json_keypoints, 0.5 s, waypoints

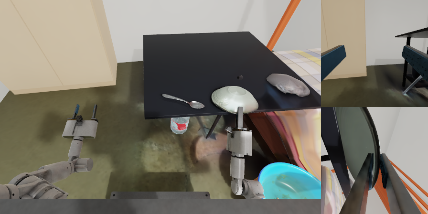R 496 -346 772, 84 -11 54, -53 7 84, 10. L 645 425 624, 97 0 24, 0 -100 0, 94. Base. Camera 62 -1 1282, 66 0 -75, 0 -100 0
{"right": {"points": [396.1, -332.3, 707.7, 504.4, -347.0, 759.5, 488.2, -344.8, 785.0]}, "left": {"points": [528.9, 424.6, 596.2, 645.5, 367.5, 624.4, 645.5, 481.5, 624.5]}, "base": [0.0, 0.0, 0.000]}

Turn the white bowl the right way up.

{"right": {"points": [395.0, -332.6, 745.1, 500.8, -347.0, 800.7, 490.3, -345.5, 817.7]}, "left": {"points": [528.8, 424.6, 596.5, 645.5, 367.7, 624.7, 645.4, 481.7, 624.7]}}
